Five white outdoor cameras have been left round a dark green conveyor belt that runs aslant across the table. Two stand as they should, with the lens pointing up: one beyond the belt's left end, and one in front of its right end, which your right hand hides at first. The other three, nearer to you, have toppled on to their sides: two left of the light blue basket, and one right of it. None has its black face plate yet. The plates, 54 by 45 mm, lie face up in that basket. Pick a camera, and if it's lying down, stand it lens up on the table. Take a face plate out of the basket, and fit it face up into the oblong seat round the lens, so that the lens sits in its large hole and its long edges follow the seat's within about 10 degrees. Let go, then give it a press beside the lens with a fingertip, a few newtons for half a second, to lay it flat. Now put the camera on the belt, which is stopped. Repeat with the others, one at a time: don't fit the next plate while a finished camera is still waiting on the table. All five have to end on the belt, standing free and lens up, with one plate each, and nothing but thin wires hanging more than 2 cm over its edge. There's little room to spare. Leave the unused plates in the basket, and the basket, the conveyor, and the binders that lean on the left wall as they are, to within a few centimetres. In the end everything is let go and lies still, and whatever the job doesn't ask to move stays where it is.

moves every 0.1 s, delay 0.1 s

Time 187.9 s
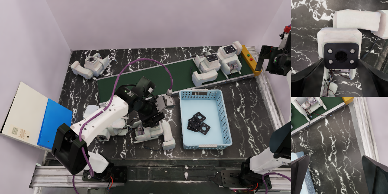C558 R621679390520572567596499472089 L498712349551586508523496403053

hold
hold
L500499500500500499514
L500499500500500499514
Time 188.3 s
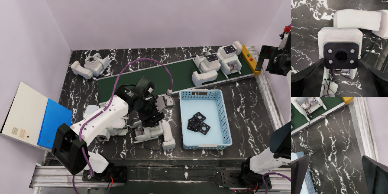C558 R621679390520572567596499472089 L498712349551586508523496403053

L500499500500500499512
hold
hold
hold
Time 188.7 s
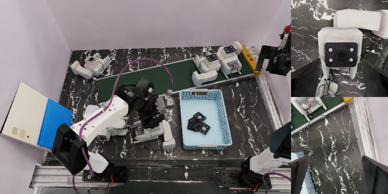C558 R621679390520572567596499472089 L498712349551586508523496403065

hold
L501492499
L501485499
L502484504
L503483508
L503486510
L502492510
